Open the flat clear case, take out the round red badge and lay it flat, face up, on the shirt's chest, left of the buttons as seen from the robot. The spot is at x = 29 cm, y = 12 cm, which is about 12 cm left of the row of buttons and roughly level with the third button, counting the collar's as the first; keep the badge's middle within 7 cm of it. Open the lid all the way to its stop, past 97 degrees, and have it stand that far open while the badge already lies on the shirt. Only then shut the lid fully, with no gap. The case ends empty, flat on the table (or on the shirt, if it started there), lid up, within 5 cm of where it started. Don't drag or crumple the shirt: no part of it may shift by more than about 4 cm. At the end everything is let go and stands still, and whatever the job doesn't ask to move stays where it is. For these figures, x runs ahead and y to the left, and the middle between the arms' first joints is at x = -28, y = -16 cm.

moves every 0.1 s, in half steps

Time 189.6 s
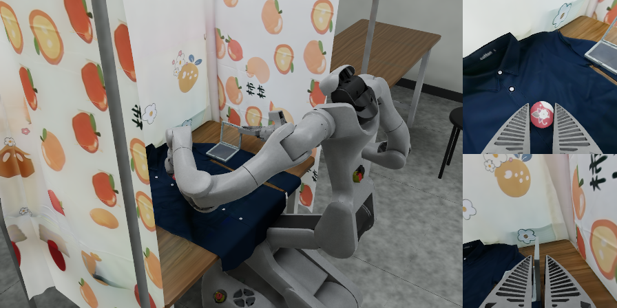C534 R505778714417523551556520581022e647754622 L441791646486582556597500524044e475703521

L462516429497474500500
L463516430497474500500
L463516430497476500500
L459514431498474501500
L460514433498474501500
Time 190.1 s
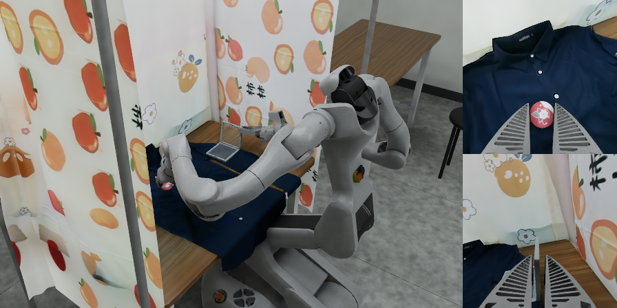C534 R505778714417523551556520581022e647754622 L430792631474582551589500546044e480702511

L463520433497478500500
L460524433497478500500
L471518452497484500500
L483526465496492501500
L485532472
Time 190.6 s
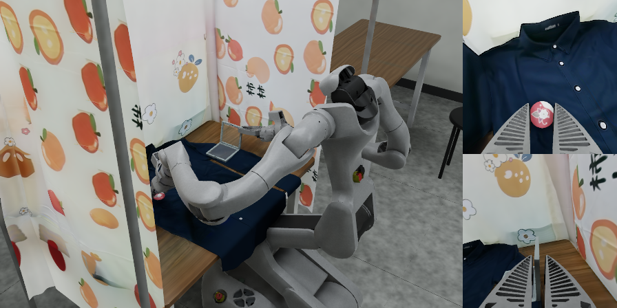C534 R505778714417523551556520581022e647754622 L424795621469583547583500556044e482700507

L487534478e510520493
L494530485e509524496
L509530491
L506522491
L500510493
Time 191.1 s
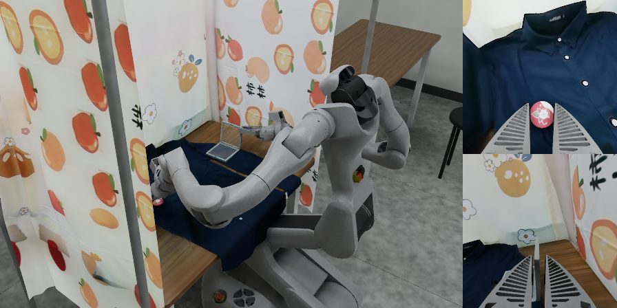C534 R505778714417523551556520581022e647754622 L423800619468583546582500557044e483704506

L498508494
L499506496500500500521
L498504497500500500521
L495504493498500501513
L495504493
